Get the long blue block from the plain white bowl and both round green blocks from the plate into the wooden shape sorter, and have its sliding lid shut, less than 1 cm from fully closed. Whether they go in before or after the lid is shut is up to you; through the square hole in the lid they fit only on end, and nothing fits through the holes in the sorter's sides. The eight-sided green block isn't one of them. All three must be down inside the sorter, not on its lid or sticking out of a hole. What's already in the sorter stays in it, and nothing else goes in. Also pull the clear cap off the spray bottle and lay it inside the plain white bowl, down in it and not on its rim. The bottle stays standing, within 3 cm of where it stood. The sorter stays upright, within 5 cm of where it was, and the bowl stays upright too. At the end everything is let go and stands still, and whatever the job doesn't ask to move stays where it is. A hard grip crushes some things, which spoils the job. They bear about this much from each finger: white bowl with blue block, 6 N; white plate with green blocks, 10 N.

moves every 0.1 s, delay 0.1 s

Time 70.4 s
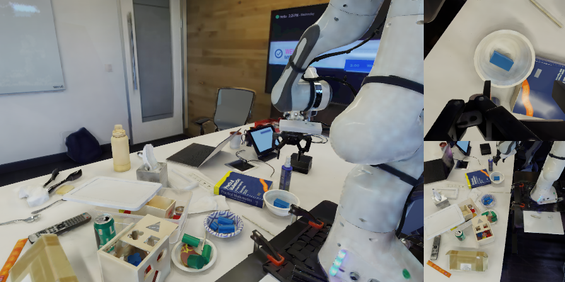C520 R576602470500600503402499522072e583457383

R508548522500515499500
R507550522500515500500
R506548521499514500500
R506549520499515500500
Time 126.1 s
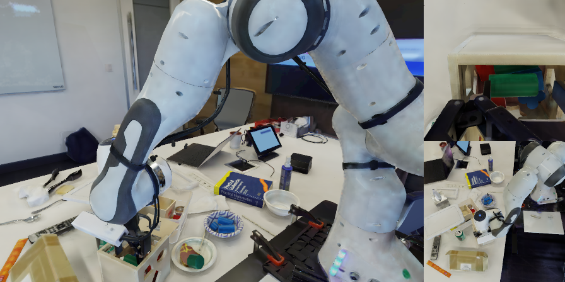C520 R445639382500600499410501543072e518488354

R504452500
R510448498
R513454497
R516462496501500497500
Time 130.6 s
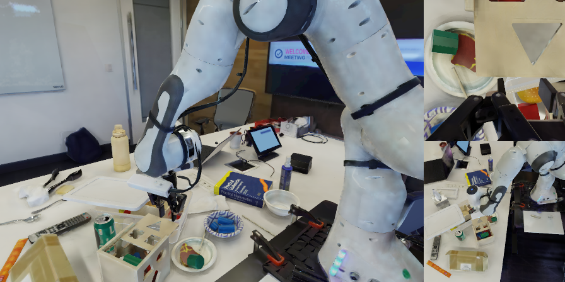C520 R465633419503600498409503542044e524482371

R481502481501501504500
R483503481500501503500
R484503484500501503500
R485503486501502503500
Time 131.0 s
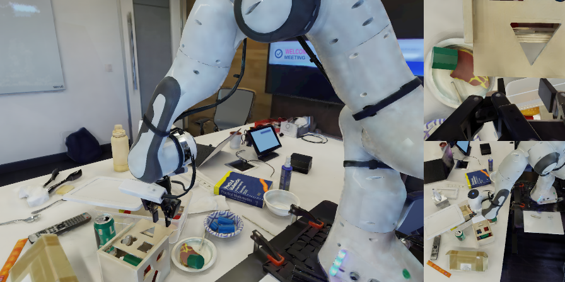C520 R462634413503600498409503541044e523482368

R486503487501502503500
R488503490501502503500
R489503492501501503500
R489503493501501503500
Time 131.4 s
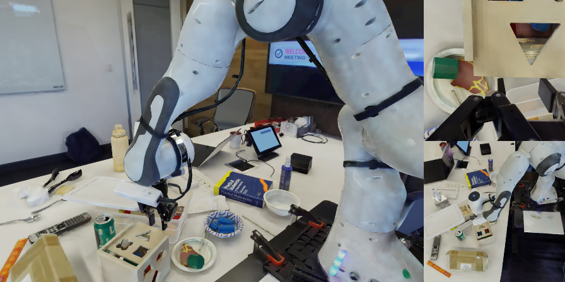C520 R460634409502600498409503541044e523482366

R489503493501501503500
R488503492500502503500
R488503493500502503500
R490503495500502503500
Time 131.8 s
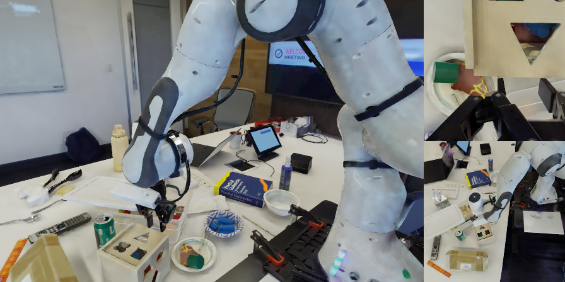C520 R459633407502600498409503541044e523482365

R491503497
R492504498
R492504498
R492504498
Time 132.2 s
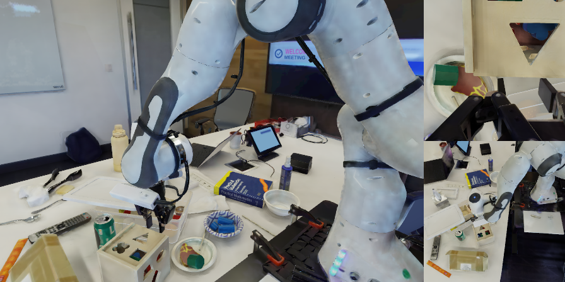C520 R459633406502600498409503542044e522482365

R492503499
R495503500
R497502501
hold
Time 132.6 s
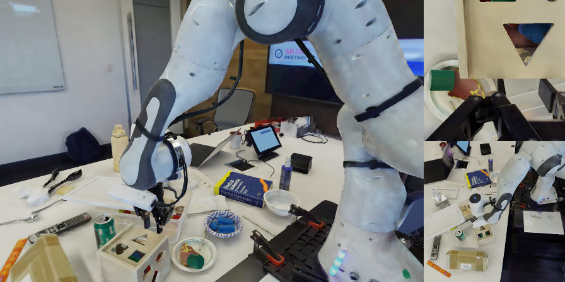C520 R457634406500600498410501543044e522483365

hold
hold
hold
hold
R506492509
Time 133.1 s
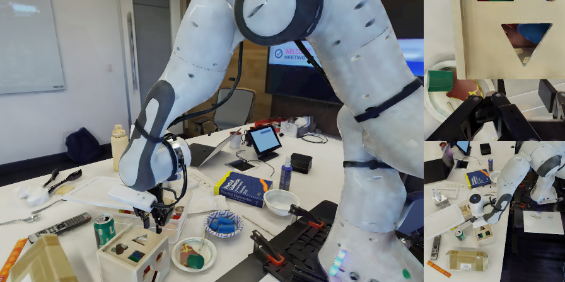C520 R456635406500600499410500543044e521483364

R511486518
R524474529
R537464535
R550455536
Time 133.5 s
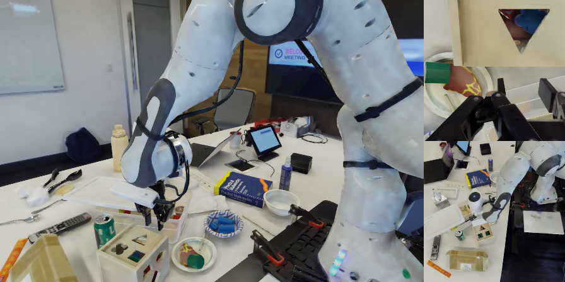C520 R458633411499600500410499543044e523482365

R557451533
R562450530498499498500
R564451527497499498500
R561458523497499498500
